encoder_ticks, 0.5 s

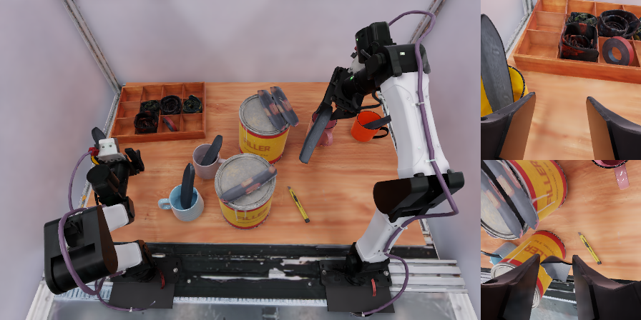R joints 8 105 128 -85 -11 29, 365 -205 289, 41 25 -88, -23 -90 -37, 36. L joints 22 75 11 57 13 -1, 339 396 116, 98 15 -11, 15 -99 5, 59. Camera -118 12 854, 51 2 -86, 2 -100 -2
2142,3246,3501,1084,1926,2374,36,2294,2899,2178,2700,2194,2036,59

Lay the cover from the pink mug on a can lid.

2211,3135,3371,997,1916,2602,0,2316,2894,2231,2647,2160,2068,58
